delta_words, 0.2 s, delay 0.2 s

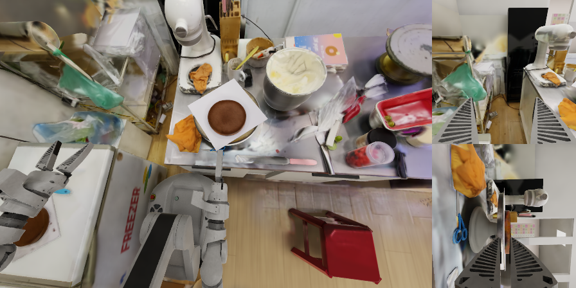R -37 613 144, 7 1 100, 1 -100 1, 18. L -559 491 162, 7 35 93, 100 0 -8, 119. Camera 731, -8 95 29, 100 9 0

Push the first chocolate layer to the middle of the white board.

R right 4 up 31 near 23 tipnear 1 ccw 2 open 25 L close 1
